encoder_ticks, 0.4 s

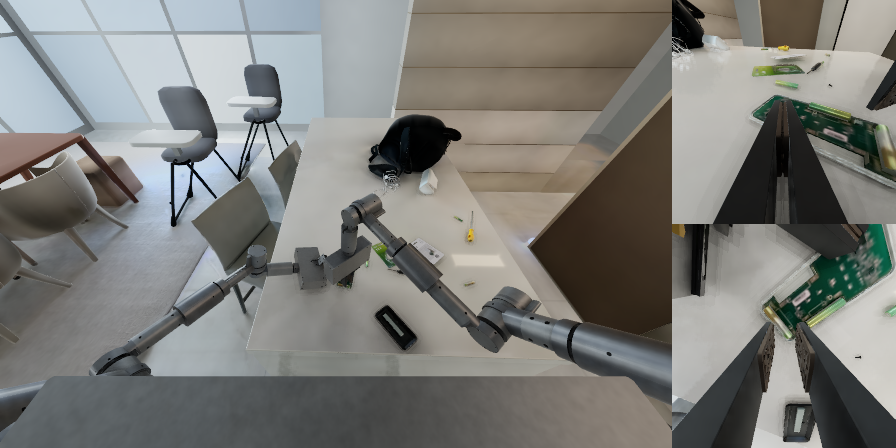R joints 144 -114 -97 -60 12 102 1, 497 -32 40, 1 0 -100, 62 -79 1, 18. L joints 58 112 -79 -52 -91 42 94, 575 -14 18, 26 -93 -27, -96 -27 1, 0. Torso joints 397. Base. Camera 84 1 718, 71 0 -70, 0 -100 0
3686,751,942,1364,2181,3209,2060,18,2711,3321,1144,1453,1016,2525,3117,0,397,0,0,2048

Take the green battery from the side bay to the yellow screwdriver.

3663,692,1036,1357,2065,3209,2466,19,2714,3319,1152,1447,1026,2518,3105,0,397,0,0,2048
